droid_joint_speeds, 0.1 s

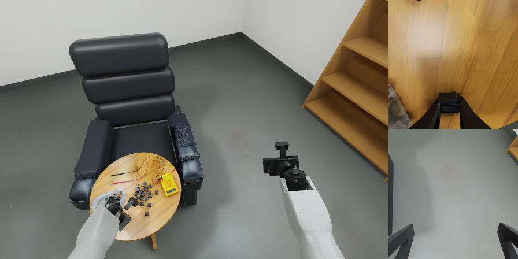R joints 7 -8 -1 97 1 -39 -1, 589 -299 284, 78 -11 -62, 0 -99 17, 89. L joints -3 22 -7 -64 -36 41 49, 394 401 15, 0 0 -100, -60 -80 0, 20. Torso joints -205. Base. Camera 160 60 1022, 63 0 -78, 0 -100 0

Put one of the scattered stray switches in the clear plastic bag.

[0.00, 0.00, 0.00, 0.00, 0.00, 0.00, 0.00, 0.01, -0.07, 0.06, -0.02, -0.36, 0.00, 0.18, 0.21, 0.97, 0.000, 0.000, 0.000, 0.00]
